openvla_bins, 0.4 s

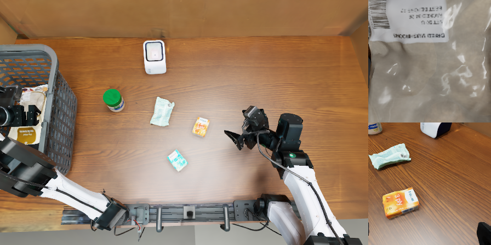R 181 1 792, -65 -42 64, 68 -69 25, 96. L -540 -23 800, 10 -2 100, 99 -7 -10, 96. Camera 896, 2 -32 -95

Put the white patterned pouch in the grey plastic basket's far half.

128 128 128 128 128 128 250 130 139 162 125 130 127 234
